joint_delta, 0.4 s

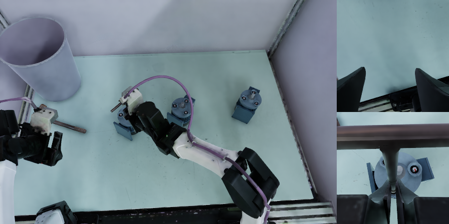R joints 50 109 75 10 2 1, 354 119 154, 61 68 -40, 75 -66 2, 7. L joints 22 59 59 -66 16 33, 199 355 175, 47 -12 -87, -25 -97 0, 69. Camera -41 -21 926, 47 0 -88, 4 -100 2

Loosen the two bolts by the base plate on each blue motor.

R433523515491192376493 L500500500500500500501
